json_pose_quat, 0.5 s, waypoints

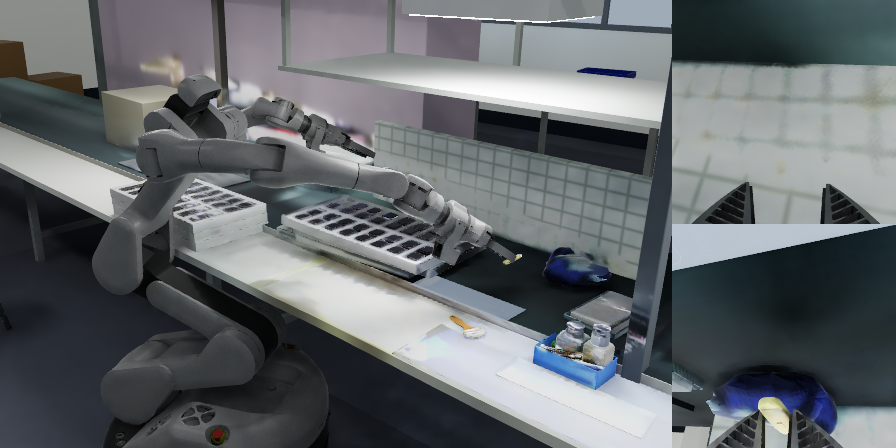R 821 95 121, 63 54 -56, -69 72 -8, 15. L 298 560 228, 67 58 -46, -72 67 -20, 43. Camera 974 -1606 810, -32 88 -34, 94 34 0
{"right": {"position": [0.821, 0.095, 0.121], "rotation": [0.448, -0.344, 0.813, 0.141], "gripper": 0.015}, "left": {"position": [0.298, 0.560, 0.228], "rotation": [0.503, -0.388, 0.762, 0.126], "gripper": 0.043}}

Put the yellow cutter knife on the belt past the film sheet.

{"right": {"position": [0.834, 0.081, 0.063], "rotation": [0.422, -0.238, 0.866, 0.119], "gripper": 0.009}, "left": {"position": [0.297, 0.561, 0.227], "rotation": [0.503, -0.389, 0.762, 0.126]}}
